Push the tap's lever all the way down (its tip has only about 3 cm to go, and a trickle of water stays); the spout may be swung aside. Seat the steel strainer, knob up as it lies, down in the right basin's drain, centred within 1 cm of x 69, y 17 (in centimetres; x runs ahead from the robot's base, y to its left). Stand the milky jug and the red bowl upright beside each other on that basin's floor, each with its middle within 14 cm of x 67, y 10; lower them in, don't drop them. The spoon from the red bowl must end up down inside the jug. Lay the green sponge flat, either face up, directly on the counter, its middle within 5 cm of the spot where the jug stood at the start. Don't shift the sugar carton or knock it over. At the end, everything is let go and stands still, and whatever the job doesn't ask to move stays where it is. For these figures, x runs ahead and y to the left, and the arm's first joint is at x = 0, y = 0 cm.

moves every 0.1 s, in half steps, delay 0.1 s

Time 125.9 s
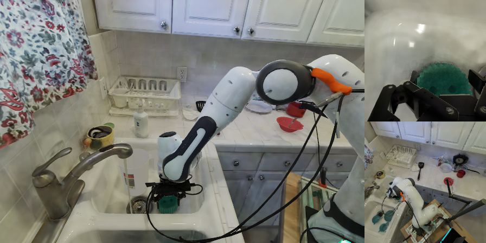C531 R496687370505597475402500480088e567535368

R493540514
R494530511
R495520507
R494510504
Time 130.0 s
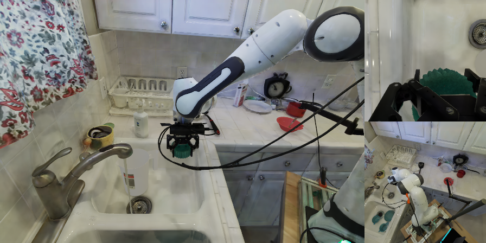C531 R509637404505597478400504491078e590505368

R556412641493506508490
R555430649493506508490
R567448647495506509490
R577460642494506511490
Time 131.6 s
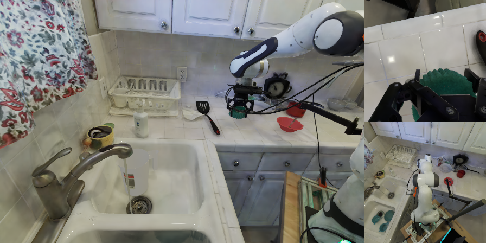C531 R589622472502597476401505512077e616505384

R615542588498502512490
R598570582500502513490
R558592563500500511490
R527606550500496511490
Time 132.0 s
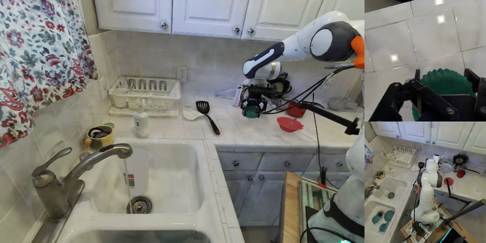C531 R610627481501597475401505516077e621510390

R498594542503496510490
R483576536505494510490
R480544533507496511490
R478520532506496513490
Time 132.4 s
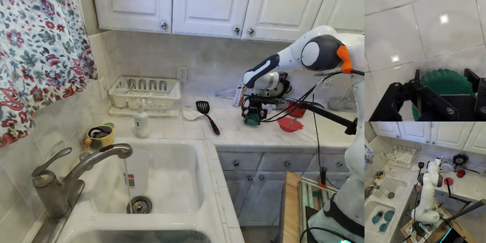C531 R615641483501596473401506516077e622517396

R479504531506496513490
R479502529506496513490
R481504525507496511490
R481506523505496510490
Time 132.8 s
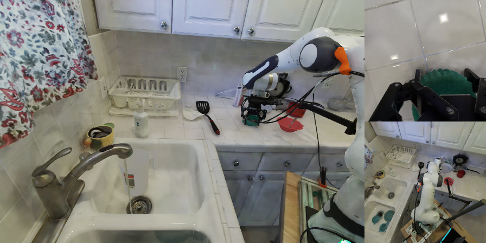C531 R614641484500597474401505516077e622519397

R484506520505496510490
R490506516502496507490
R495504509
R499502504
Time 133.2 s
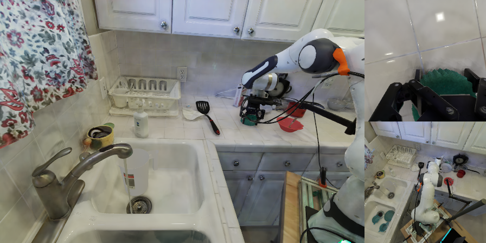C531 R612642487497597476401501514077e622520398

hold
hold
hold
hold
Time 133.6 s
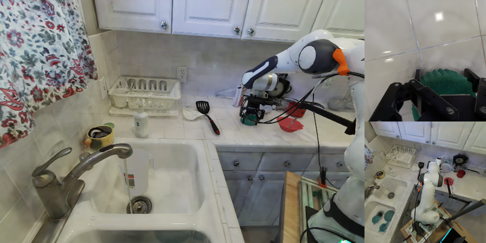C531 R612642487496597476401500514077e622521398

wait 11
R501498496500502500514
R501498498500502500512
R501498498500502500512
hold
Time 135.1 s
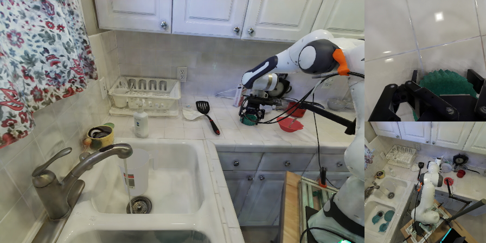C531 R612643487496597476401500514087e622521398

hold
hold
hold
hold
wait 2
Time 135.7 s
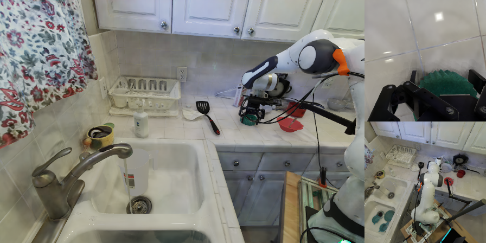C531 R612643487496597476401500514089e622520398

hold
R498492480
R496486464
R499440461
R501396468
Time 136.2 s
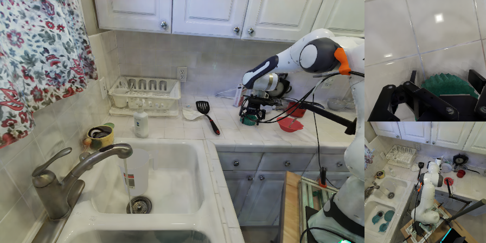C531 R612642485496597475401500515089e623519397

R546388497502514501500
R594398516497530501500
R642434529495544502500
R671466539492554504500
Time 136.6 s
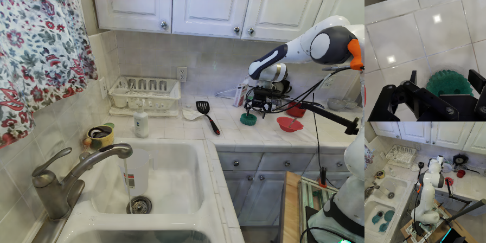C531 R619627484494597475403500523089e626511392

R678488542492554504500
R675496545492550504500
R668502547493544502500
R664504547493538502500
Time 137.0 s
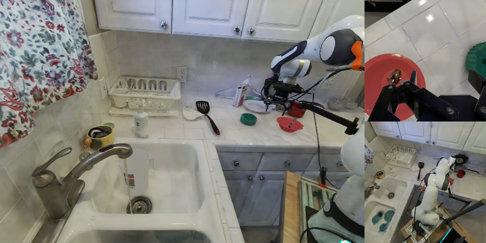C531 R647621486484596475413498549089e636513394

R657506547494538500500
R652506545494538500500
R633508543494534500500
R617508541496530501500
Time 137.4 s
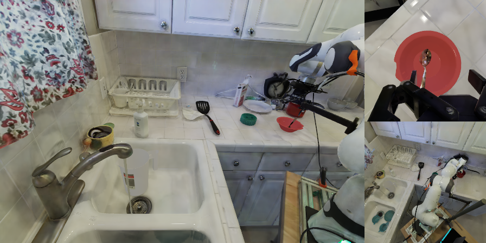C531 R671620489478595476425499566089e647520397

R588512538496522501500
R566514536496516499500
R538514530497510497500
R516516527
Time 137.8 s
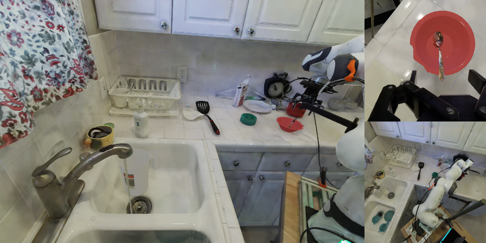C531 R685619491473594478434499575089e655529400

R505514523
R500512519
R500512517
R501512515
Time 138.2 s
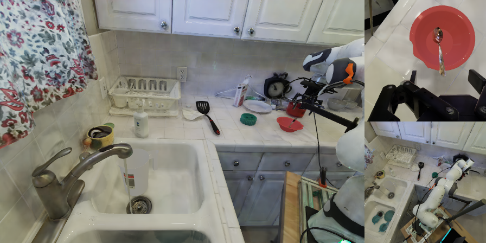C531 R687619492473594478436500576089e656532401

R501512515
R502506513
R503500510
R502494505
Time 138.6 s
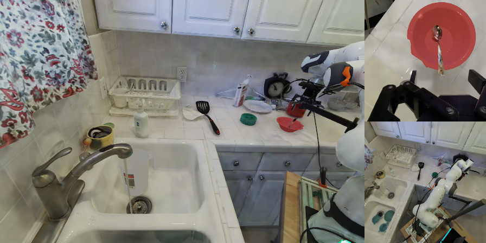C531 R686622494474594477435501576089e657535402

R502492501
R501494498
R499496497
R499498496
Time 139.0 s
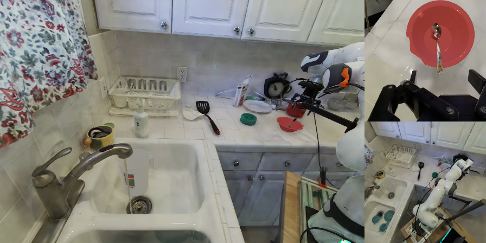C531 R687621495475594477435501576089e656536403

R499500496
R499500496
R499500496
R497500497
R497500497
R499500497
R499498497
R499498497
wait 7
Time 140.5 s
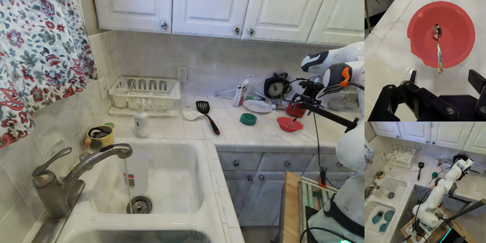C531 R687621494474594477435501576089e656535402

hold
hold
hold
R498518506501496503460
R499534508499494502460
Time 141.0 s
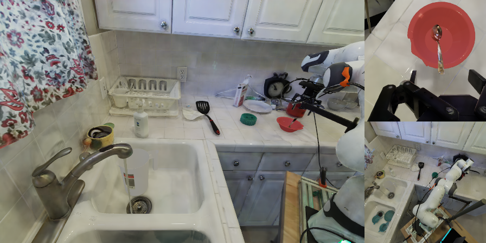C531 R687621494474594477435501576087e656535402

R500550511499492504460
R504562512499492504466
R508564513501492503476
R512558515502494501486
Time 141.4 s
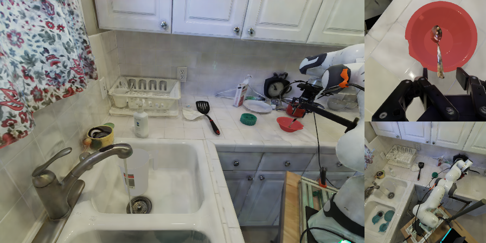C531 R685625494473593475434501575049e657538403

R514540515504494501500
R514526520504496499500
R514516522506496500500
R514512522506496500500
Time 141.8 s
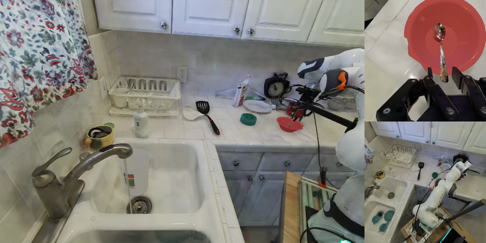C531 R685630493473593474434502575040e657541404

R512512519506496500500
R512512519504496499500
R513512517
R509506516
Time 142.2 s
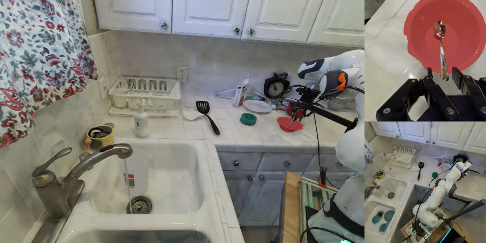C531 R686631494473593474433501574040e658542404

R504500512
R500494506
R497490503
R497490497
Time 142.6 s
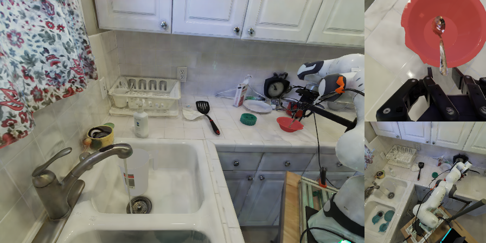C531 R687633496473593476432500574040e659546405

R498492495
R498494493
R498496493
R500498494
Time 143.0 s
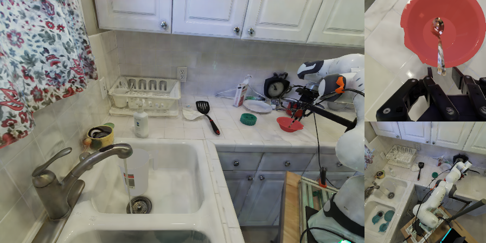C531 R686632496473593476432500573040e659546405

R501498496
R501498496
R501498496
R501498496
R501498496
R501498496
R501498496
R501498496
hold
R499498497500500500460
R499498497500500500460
R500500500501500498464
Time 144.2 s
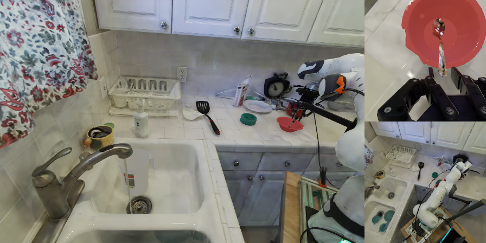C531 R687632495473593475432500574032e659546405

R500500500501500498474
R499502502501500498484
R499504504501500498492
R500504506501500498492
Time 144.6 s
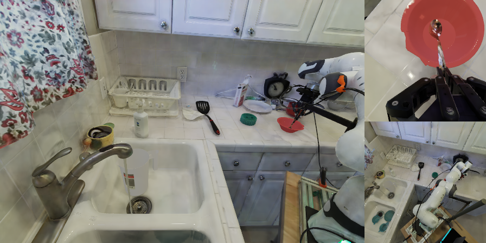C531 R686631495473593475433500574009e659545404

R500504506503500499492
R502504505
R503502503
R504502501
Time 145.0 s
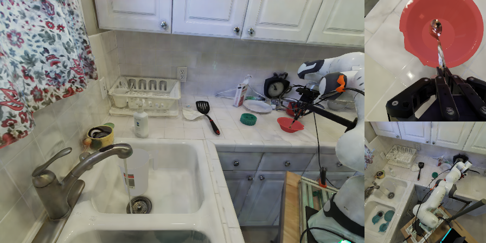C531 R686631495473593475433500574009e658544405

hold
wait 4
R500482500
R496462501
R480420495
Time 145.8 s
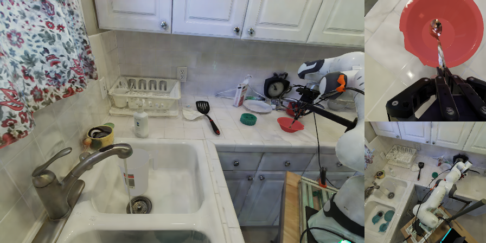C531 R687631495473593476433500574009e658543404

R464380489
R424378469501490498492
R423404460498490499492
R392424440499482496492
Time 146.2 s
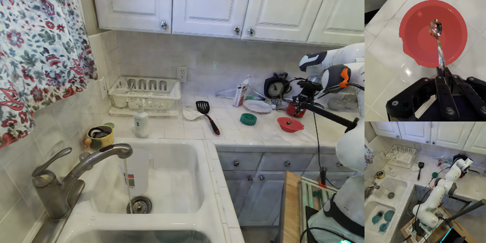C531 R683619497475594478431498573009e655535402

R369448426502478494492
R346458414505472493492
R331458402506470494492
R327456396506468494492
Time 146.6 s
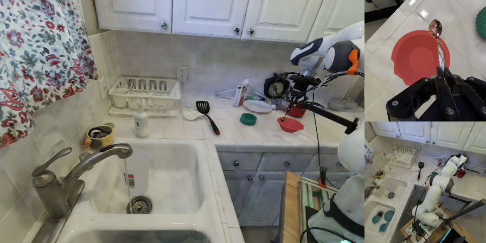C531 R665611491480596478425499566009e644517395

R329454395508472494492
R332454398508474494492
R335456403508476494492
R337458408508476494492
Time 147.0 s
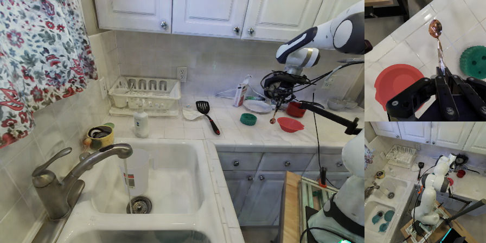C531 R639606479486597479416499554009e633500382

R337462415511476493492
R339466422513474492492
R343474427520460497492
R346480433527446503492
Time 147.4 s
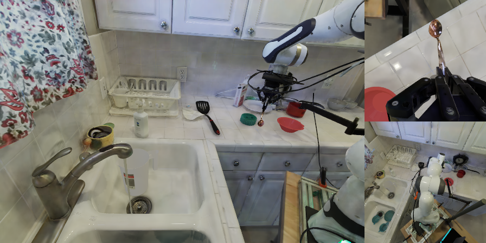C531 R613603467491598482409499540009e627492368

R347486435529438508492
R349490436532430511492
R349490436529434513492
R344490436526438511492
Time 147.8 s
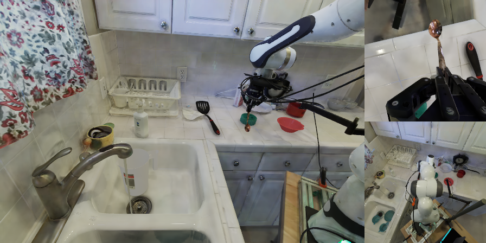C531 R589603457491599493401492511009e624487358

R337488438522446510492
R332486440521452512492
R329486444519456511492
R329486444517460512492
